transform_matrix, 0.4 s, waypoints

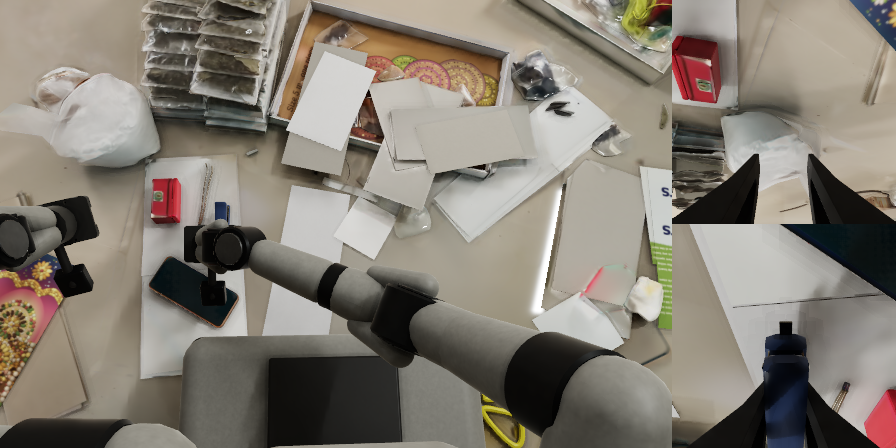R 385 208 44, 32 0 -95, -1 100 0, 20. L 384 424 187, 42 12 -90, -26 96 1, 30. Camera 106 49 999, 31 -6 -95, -2 -100 6
right matrix: -0.948 -0.006 0.319 0.385 -0.007 1.000 -0.002 0.208 -0.319 -0.004 -0.948 0.044; gripper: 0.020
left matrix: -0.869 -0.263 0.419 0.384 -0.234 0.965 0.121 0.424 -0.436 0.007 -0.900 0.187; gripper: 0.030

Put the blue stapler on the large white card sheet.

right matrix: -0.951 -0.005 0.309 0.384 -0.003 1.000 0.005 0.208 -0.309 0.004 -0.951 0.030; gripper: 0.000
left matrix: -0.869 -0.263 0.419 0.384 -0.234 0.965 0.120 0.424 -0.436 0.007 -0.900 0.187
